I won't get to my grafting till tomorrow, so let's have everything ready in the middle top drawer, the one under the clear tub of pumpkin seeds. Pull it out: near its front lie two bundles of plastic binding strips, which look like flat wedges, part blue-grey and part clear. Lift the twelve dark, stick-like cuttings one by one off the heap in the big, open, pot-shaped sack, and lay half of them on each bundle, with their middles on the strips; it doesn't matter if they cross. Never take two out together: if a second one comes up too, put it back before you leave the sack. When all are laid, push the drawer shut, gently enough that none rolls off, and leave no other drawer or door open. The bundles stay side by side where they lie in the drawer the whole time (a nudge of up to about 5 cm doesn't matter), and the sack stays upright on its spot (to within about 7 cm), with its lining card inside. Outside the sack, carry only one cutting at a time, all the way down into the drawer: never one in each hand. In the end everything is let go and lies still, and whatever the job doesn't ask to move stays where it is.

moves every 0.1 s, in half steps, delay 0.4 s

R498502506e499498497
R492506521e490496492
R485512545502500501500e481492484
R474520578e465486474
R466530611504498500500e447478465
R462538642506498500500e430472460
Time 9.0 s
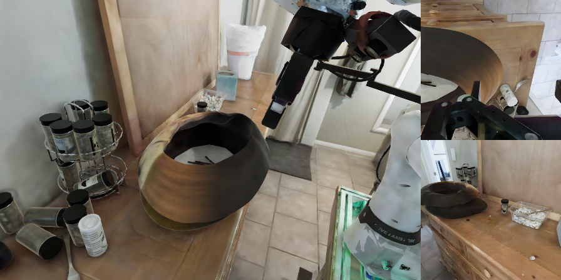C532 R525548337470594481472472408087e665496340

R462546665e416468461
R468552687504498501500e403466467
R481558705503498503500e394464476
R498562720505498504500e389466487
R521564729504498506500e386466501
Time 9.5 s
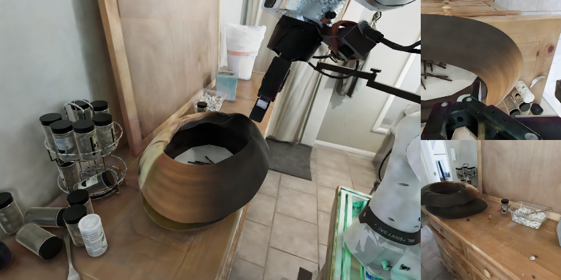C532 R523552353471595484470476408087e659494335

R542568735504498506500e387468516
R567570736503498508500e389472532
R588572732505498508500e396474548
R609574722505498508500e406478560
R627572708507500509500e419480571
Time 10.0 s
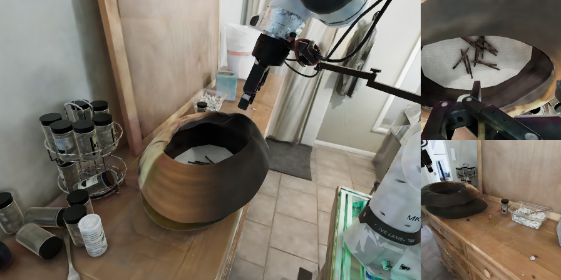C532 R524564392471595488469479407087e642488331

R638572691507500509500e432484581
R648568671509500510500e446488584
R651566648509500510500e460492585
R648560628509500510500e473494582
R639554607509500510500e484496575
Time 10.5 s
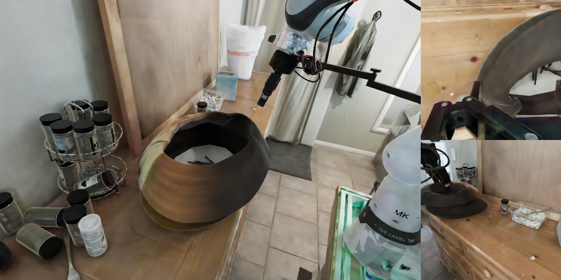C532 R547580433469595491468481407087e625484338

R622546588510500508500e493498568
R602538569510500508500e497500557
R576528553510498506500e500500545
R549516540509498505500e500502532
R523506530507498505500e499500519
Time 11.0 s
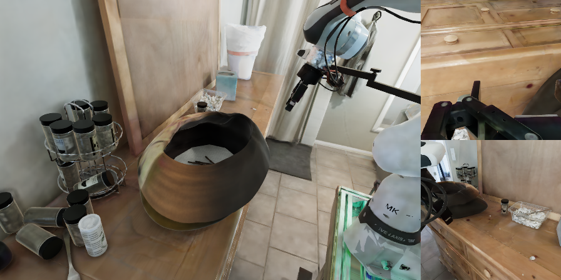C532 R578593457465594495467482407087e619482351

R503498525507498503500
R496494522506498502500
R495494519506498502500
R497494518506500502500
R500496517506500502500
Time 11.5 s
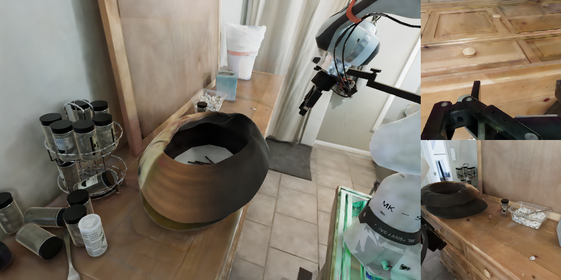C532 R592598463463593497467483407087e619482357

R501498515
R500500511
R500500506
hold
hold
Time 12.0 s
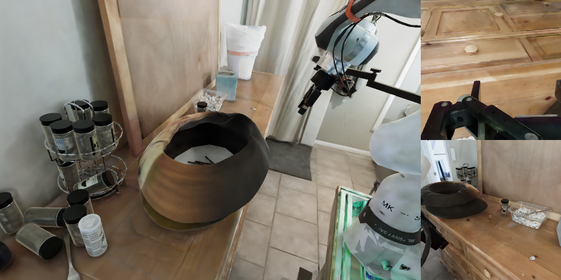C532 R591597464463593498467485407087e619483358

hold
hold
hold
R493522506500500504500
R488542515502502507500
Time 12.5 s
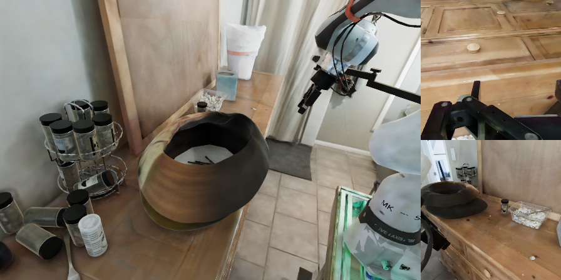C532 R591597465462593499468486406087e619483359

R479582526501502513495
R472614532500502517495
R466640538499502519494
R462652543500502522500
R457654550500502522495
R455652555500502522500
R452650558502502522495
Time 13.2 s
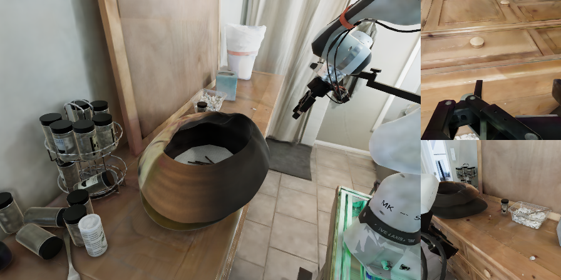C532 R588607469455589502467485407082e620484368

R450650562502502522500
R447650559502502522495
R444650556502502522500
R441646548502500516495
R437644542503500510500
